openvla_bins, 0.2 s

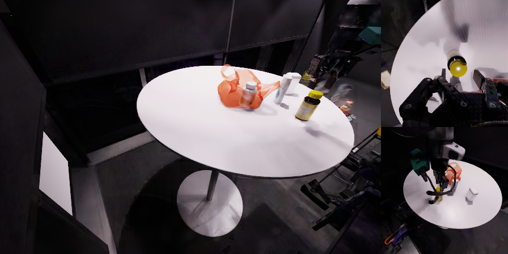R 439 -139 516, -4 78 63, -99 7 -15, 60. Camera 332, 3 -78 -62

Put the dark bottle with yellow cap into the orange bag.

128 133 132 128 128 128 176
